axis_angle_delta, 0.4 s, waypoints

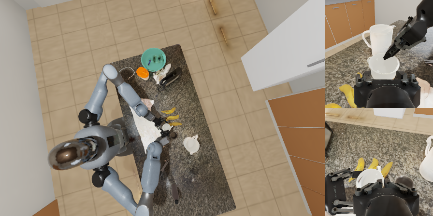R 514 -62 201, 47 26 -84, 32 -94 -12, 6. L 499 -32 175, 51 -64 -58, -78 -62 0, 67. Camera 476 8 1329, 3 12 -99, 96 -29 0

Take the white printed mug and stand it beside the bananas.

right position: 0.0 0.2 0.1; rotation: 0.65 -0.15 0.75 0.3; gripper: 3.0
left position: -0.1 0.0 0.0; rotation: -0.95 0.32 0.00 0.5; gripper: 2.6
